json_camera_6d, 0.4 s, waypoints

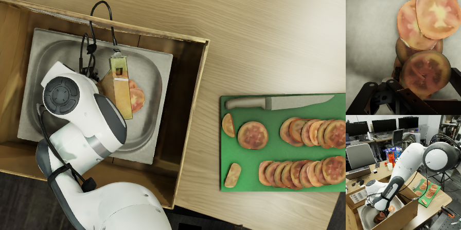R -182 -41 1226, 6 -2 100, 11 99 1, 68. Camera 1256, -6 12 -99
{"arm": {"position": [-0.182, -0.041, 1.226], "rotation": [0.992, -0.114, -0.061, 0.115, 0.993, 0.015], "gripper": 0.068}}

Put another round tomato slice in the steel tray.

{"arm": {"position": [-0.179, -0.048, 1.229], "rotation": [0.990, -0.100, -0.097, 0.106, 0.993, 0.054], "gripper": 0.068}}
